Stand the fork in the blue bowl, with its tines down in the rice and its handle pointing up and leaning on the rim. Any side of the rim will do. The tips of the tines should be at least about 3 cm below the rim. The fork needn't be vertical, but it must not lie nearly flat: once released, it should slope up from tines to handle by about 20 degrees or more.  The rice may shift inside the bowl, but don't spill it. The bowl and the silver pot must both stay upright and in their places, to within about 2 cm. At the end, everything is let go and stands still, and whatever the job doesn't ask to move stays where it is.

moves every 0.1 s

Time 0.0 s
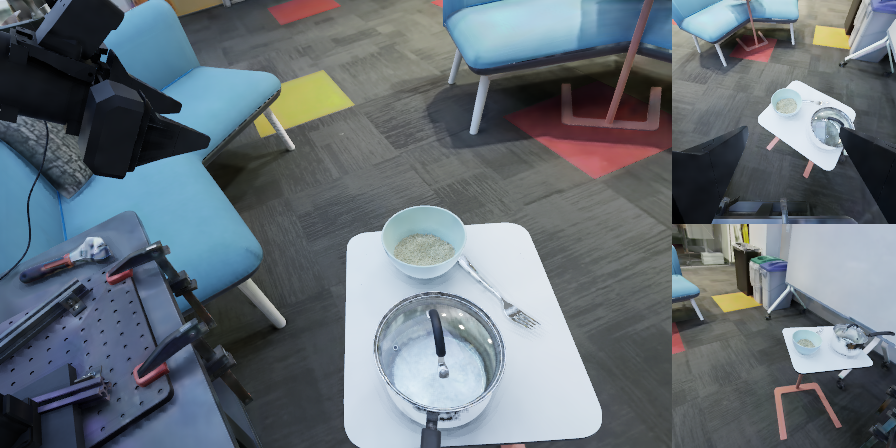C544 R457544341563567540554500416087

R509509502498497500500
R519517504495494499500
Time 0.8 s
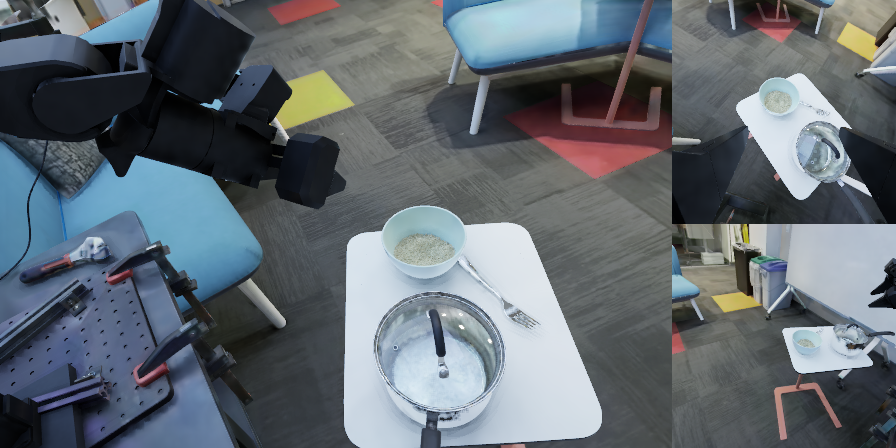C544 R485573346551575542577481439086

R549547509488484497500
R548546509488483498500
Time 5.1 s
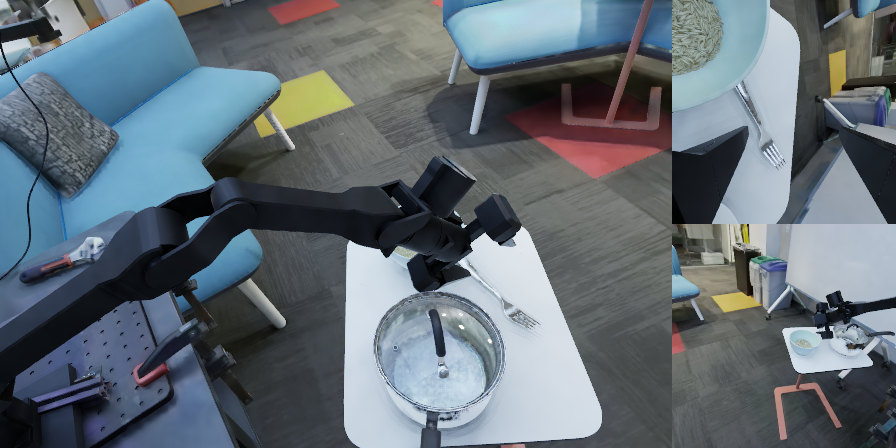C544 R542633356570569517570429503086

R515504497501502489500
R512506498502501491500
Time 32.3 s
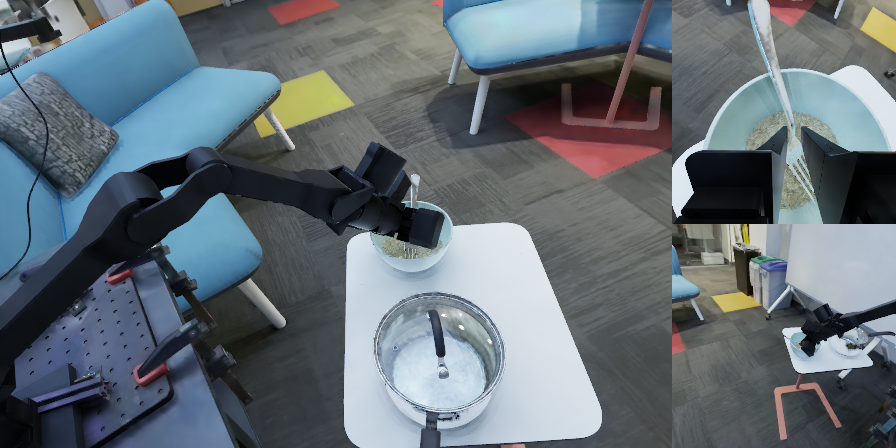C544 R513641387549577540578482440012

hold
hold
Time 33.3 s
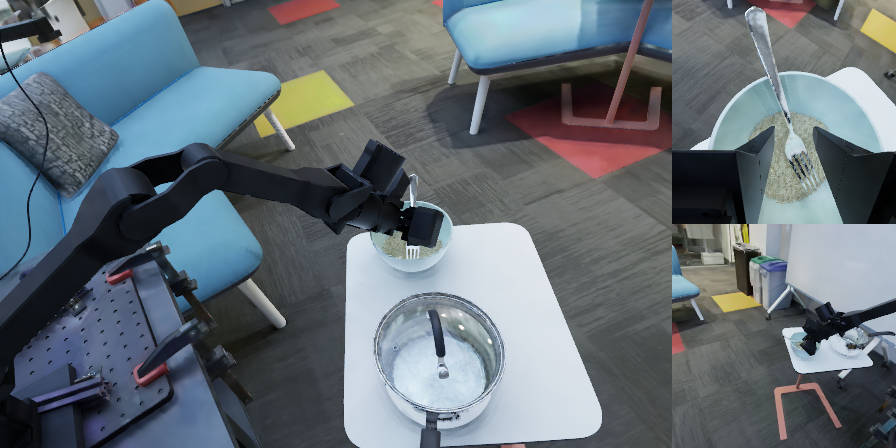C544 R513638386549576542578483440035

R512488489507499501500
R518494492508499501500
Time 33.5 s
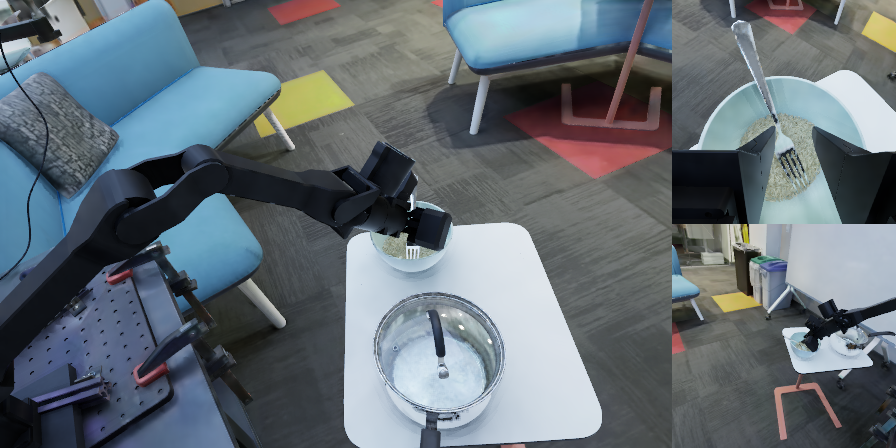C544 R516636384548574546578487439034

R522499498508498501500
R519506500506498500500
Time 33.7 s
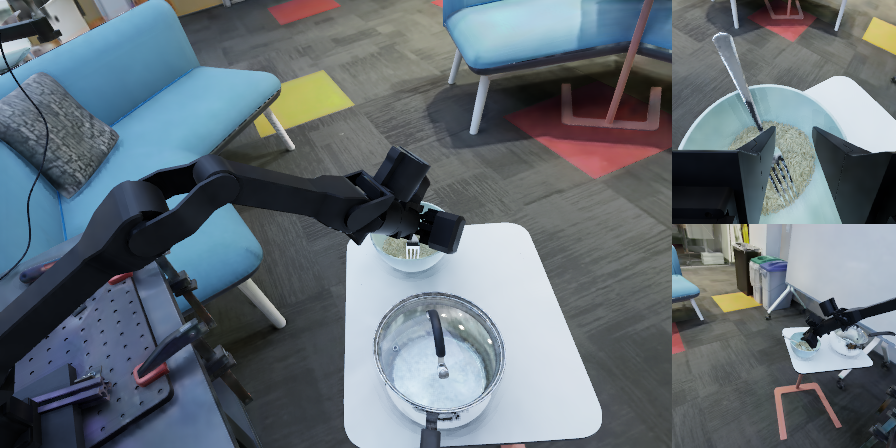C544 R520636384547572551579491439034

R514510496504499500500
R510509493
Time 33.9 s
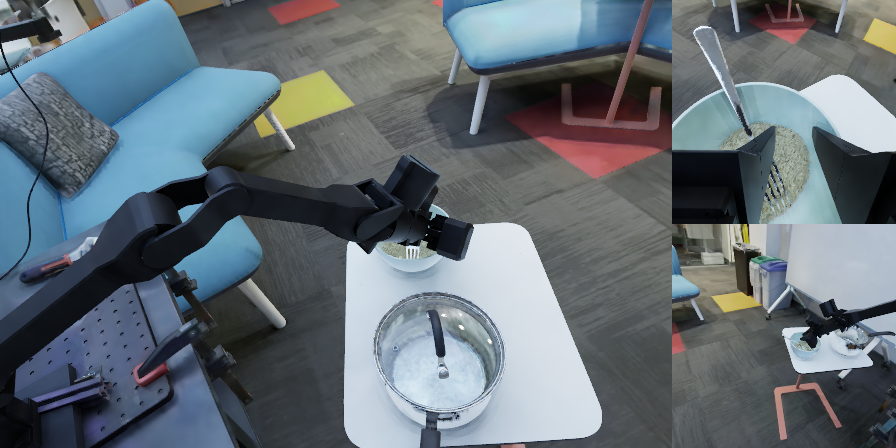C544 R523639382547571552579493439034

R508505493
R507501494
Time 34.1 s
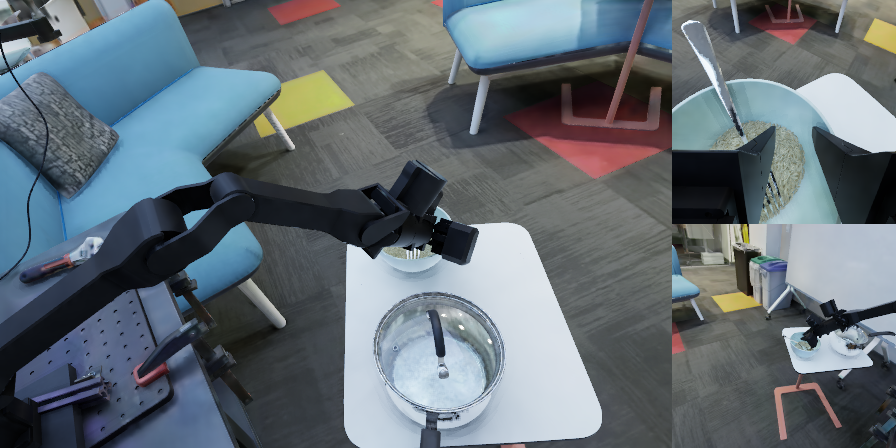C544 R524639381547571553579493439034

R506500495
R506500493
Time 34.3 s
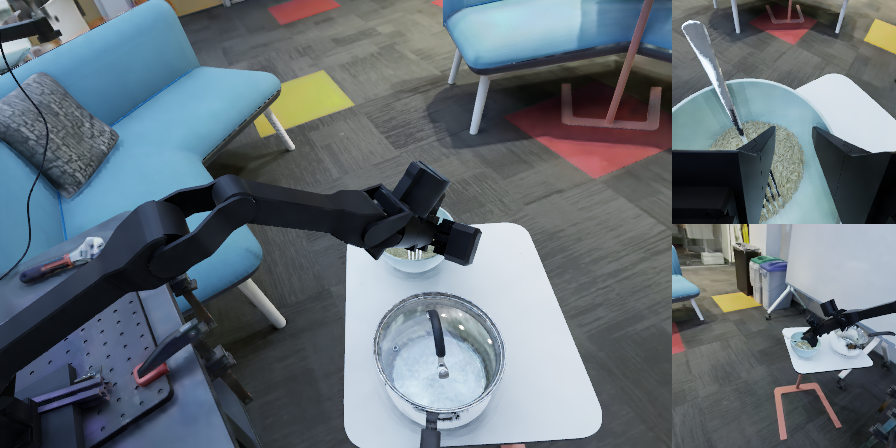C544 R525639380547571553579493439034

R507500492
R508500493
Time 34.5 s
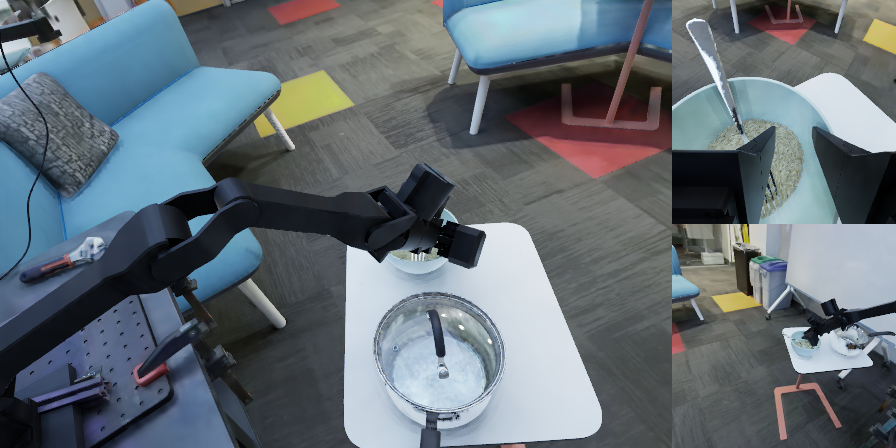C544 R527639379547571553579493439034

R507500493
R506500494
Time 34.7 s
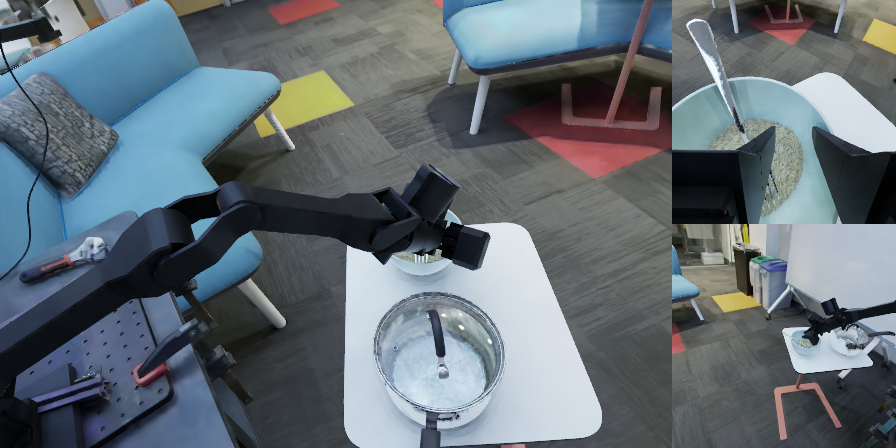C544 R528639378547571553579493439034

R505500495
R504500496
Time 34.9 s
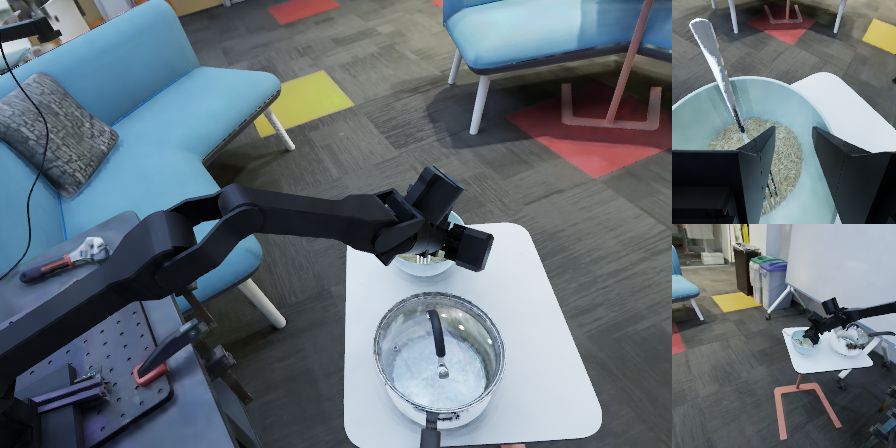C544 R529639377547571553579493439034

R503501497
R501502498
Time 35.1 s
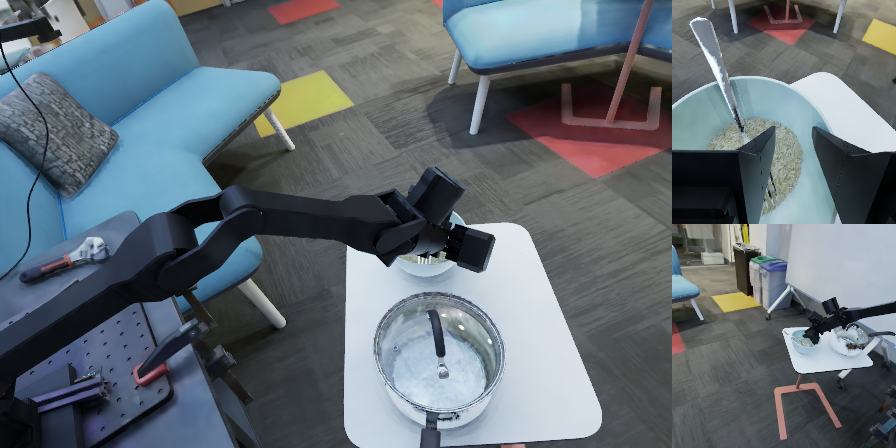C544 R529639377547570553579493439034

hold
R497500502
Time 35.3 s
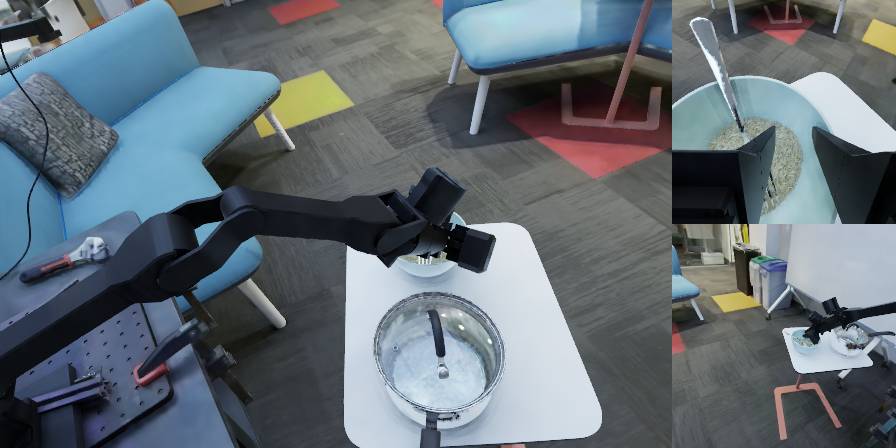C544 R529639377547570553579493439034

R495498504
R496499503
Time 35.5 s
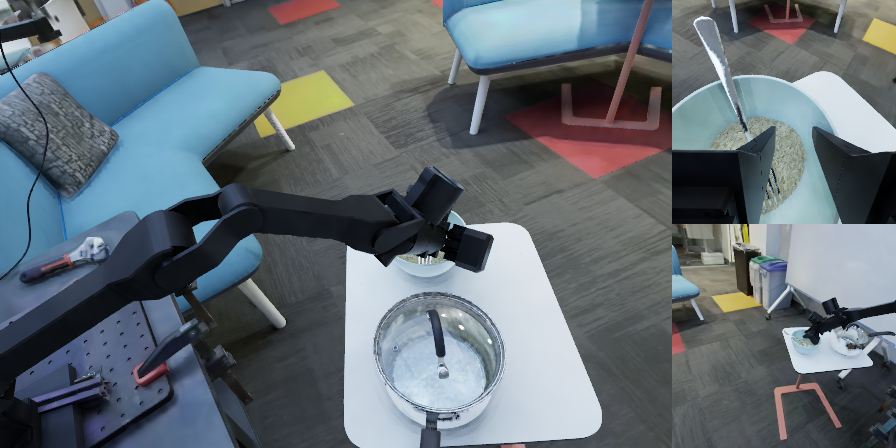C544 R528639377547571553579493440034

R499499501
hold
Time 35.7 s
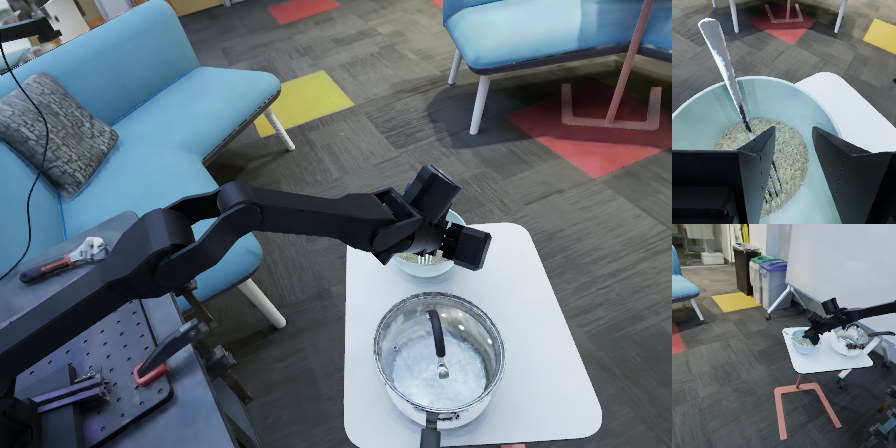C544 R528639377547571553579493440034

hold
hold
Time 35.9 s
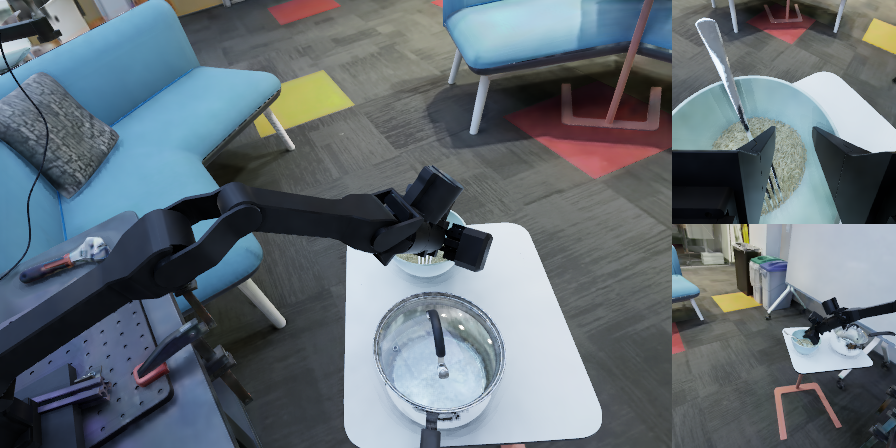C544 R528639377547571553579493439034

hold
hold
R497493500
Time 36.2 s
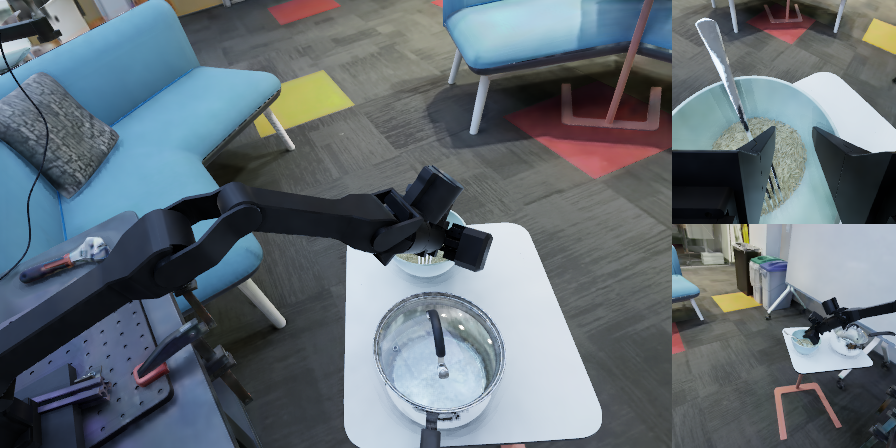C544 R528639377547571553579493439034

R494486498
R488477495498502502510
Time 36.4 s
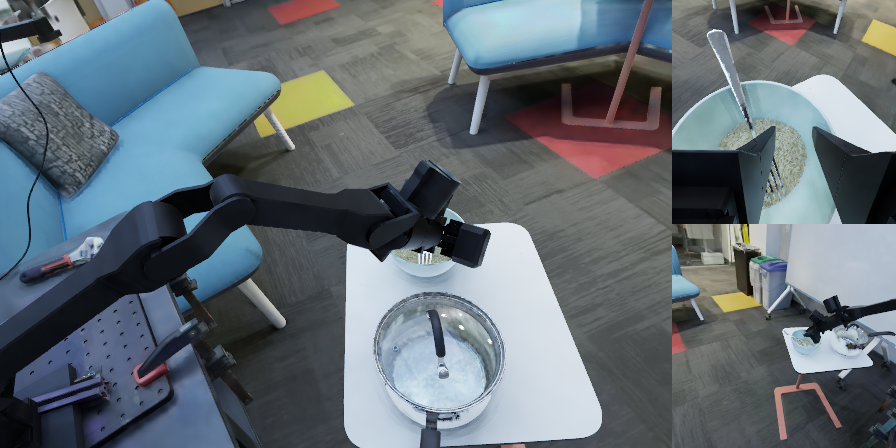C544 R526635377547571553579493439037

R484471492497504504510
R479464488496505505522
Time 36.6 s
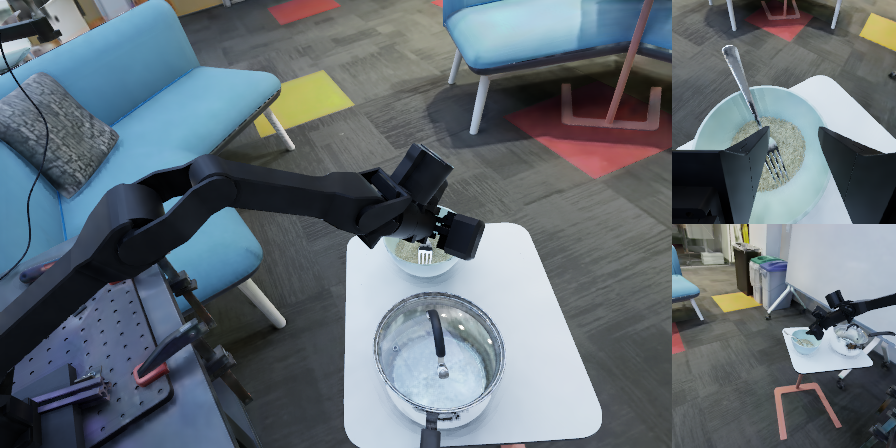C544 R523628375546574549577494437050

R475463485495506506516
R474468484494507507524
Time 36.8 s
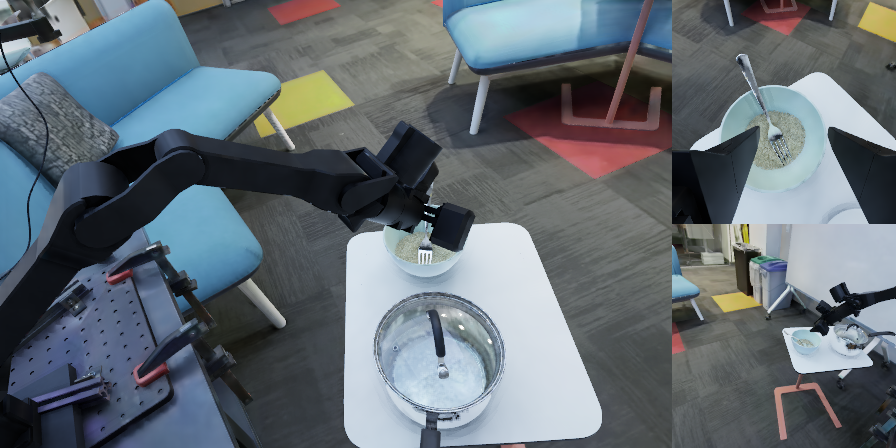C544 R518620372545577545575495434068

R474473485494507507513
R480482488496505505515
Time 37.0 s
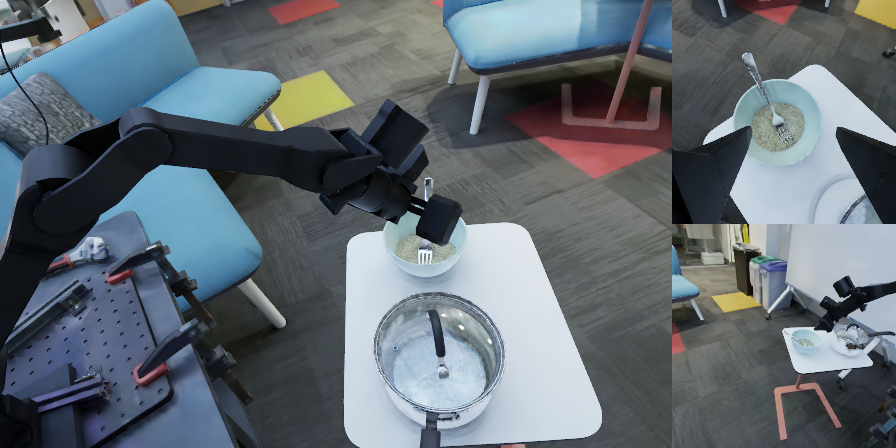C544 R514615370544581540572495431081

R486489491497503504506
R493495495499502502505
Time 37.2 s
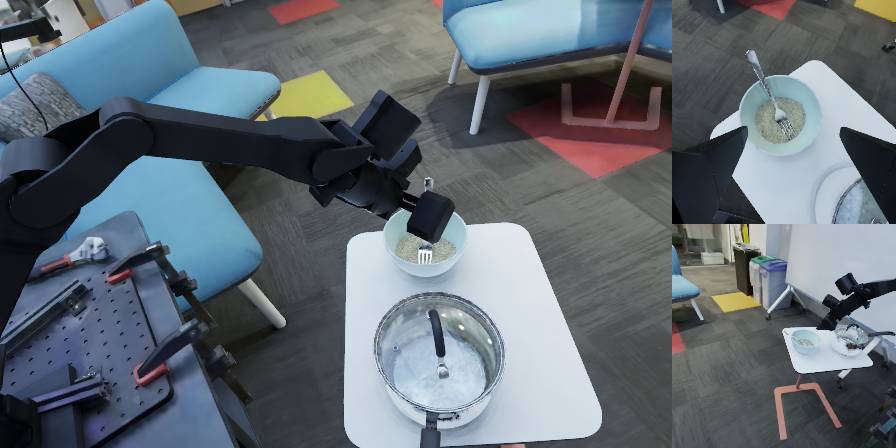C544 R511613369543582538571495430087

R497499498
hold
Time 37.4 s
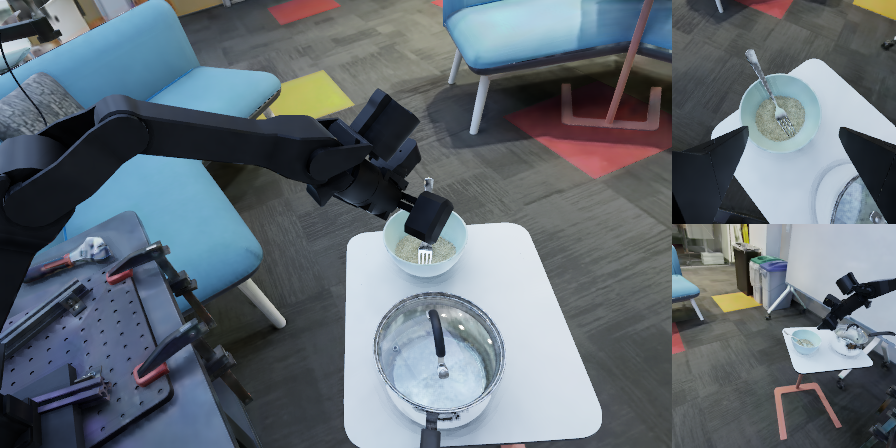C544 R511612368543582538571496429086

hold
hold
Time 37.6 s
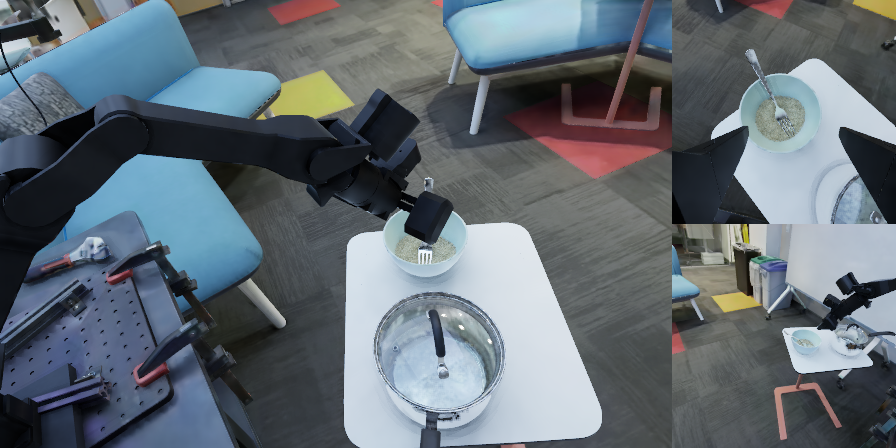C544 R511612368543582538571496429086

hold
hold
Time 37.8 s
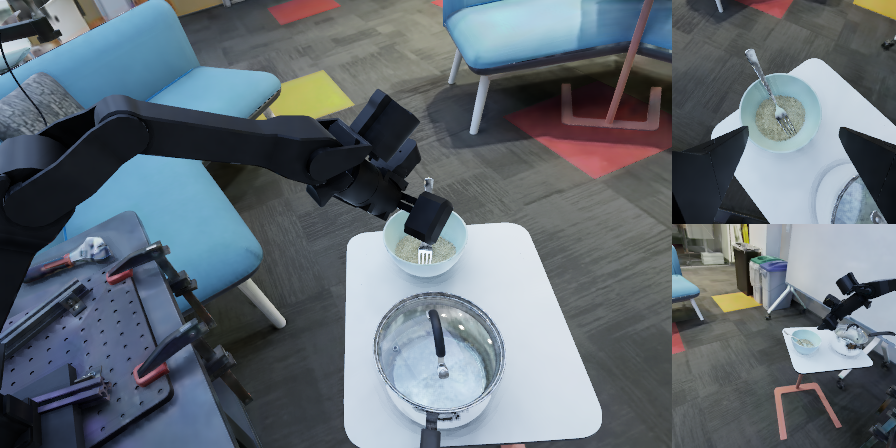C544 R511613368543582538571496429086

hold
hold
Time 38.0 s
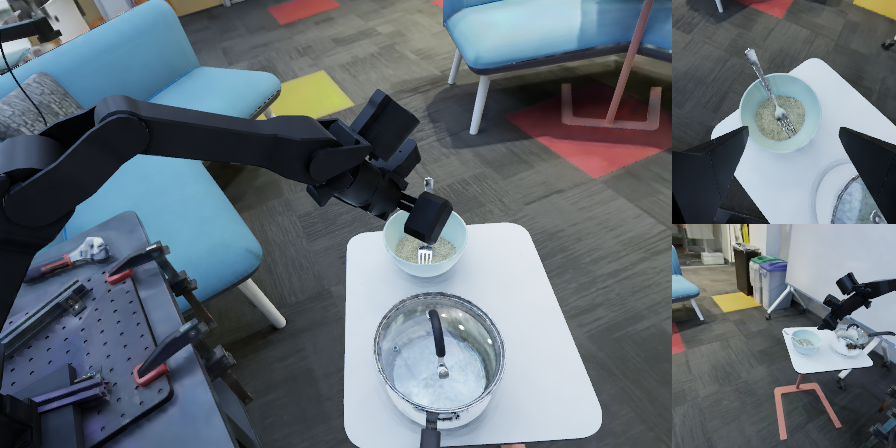C544 R511613368543582538571496429086

hold
hold
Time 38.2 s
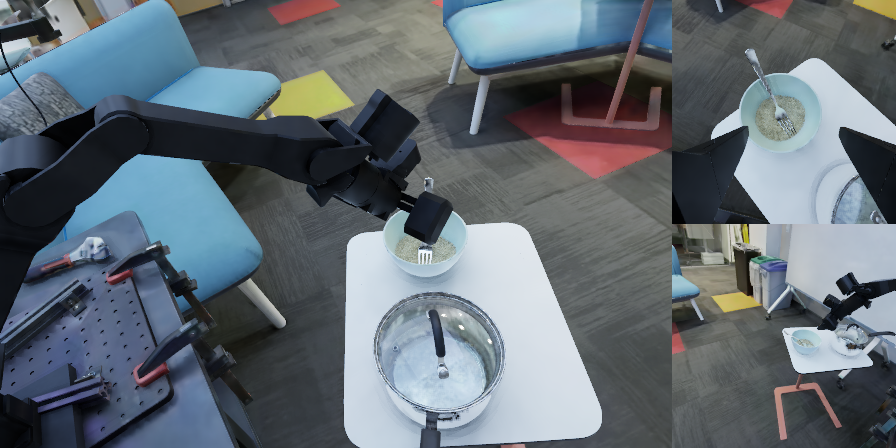C544 R511613368543582538571496429086

hold
hold
